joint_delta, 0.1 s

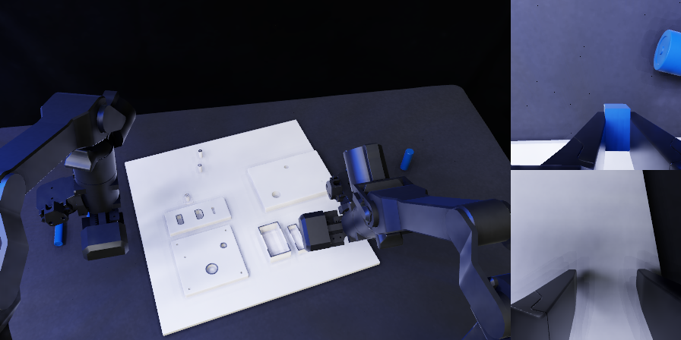R joints 3 90 40 -12 0 0, 335 -230 21, 47 3 -88, 6 -100 0, 32. L joints -16 112 91 -73 -7 -115, 345 178 88, -4 14 -99, 99 16 -2, 9. Camera -109 -10 734, 65 -8 -76, -14 -99 -1

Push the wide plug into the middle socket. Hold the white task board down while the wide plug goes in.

R500504492498500500501 L437505509542480704491
